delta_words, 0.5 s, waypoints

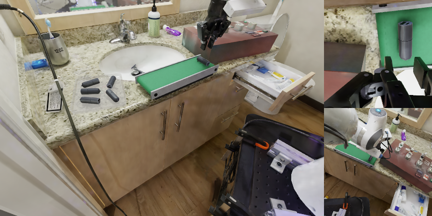R 185 246 600, -5 99 12, -88 2 -48, 31. Camera 354, 3 70 71, 100 -4 0

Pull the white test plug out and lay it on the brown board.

R right 44 up 72 away 92 tipaway 11 cw 34 tipleft 3 open 24
